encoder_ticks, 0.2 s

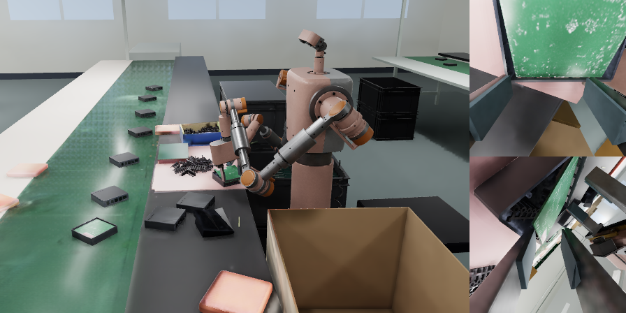R joints 105 -84 -114 -122 35 72 -141, 356 -20 67, 53 72 -45, -24 64 73, 24. L joints -135 -96 150 -105 -54 123 -21, 361 90 51, -12 -6 -99, -91 -39 13, 68. Camera 524 1712 729, -10 -93 -34, -99 11 0
3245,1087,751,662,2446,2865,444,24,509,958,3755,853,1433,3445,1804,68

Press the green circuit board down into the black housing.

3259,1095,753,657,2444,2881,440,18,509,958,3755,853,1433,3445,1804,68
